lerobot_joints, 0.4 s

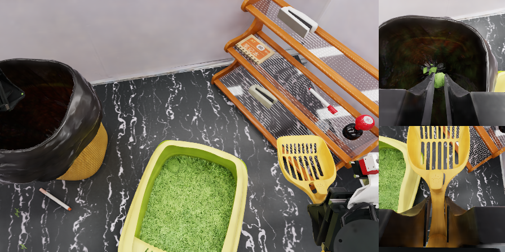R joints 48 53 77 -82 38 45, 173 -244 298, 75 -12 -65, -16 -99 0, 23. L joints 2 112 134 -60 12 7, 491 296 339, 78 -19 -60, -20 -98 5, 17. Camera 150 -7 743, 44 -7 -89, -17 -98 -1
{"right_j1.pos": 47.6, "right_j2.pos": 52.7, "right_j3.pos": 76.9, "right_j4.pos": -81.8, "right_j5.pos": 38.2, "right_j6.pos": 44.9, "right_grip.pos": 27, "left_j1.pos": 2.2, "left_j2.pos": 112.5, "left_j3.pos": 134.1, "left_j4.pos": -60.0, "left_j5.pos": 12.4, "left_j6.pos": 7.0, "left_grip.pos": 19}

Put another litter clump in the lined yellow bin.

{"right_j1.pos": 47.6, "right_j2.pos": 52.7, "right_j3.pos": 76.9, "right_j4.pos": -81.8, "right_j5.pos": 38.2, "right_j6.pos": 44.9, "right_grip.pos": 0, "left_j1.pos": 2.7, "left_j2.pos": 117.2, "left_j3.pos": 126.4, "left_j4.pos": -54.4, "left_j5.pos": 8.4, "left_j6.pos": 8.6, "left_grip.pos": 0}
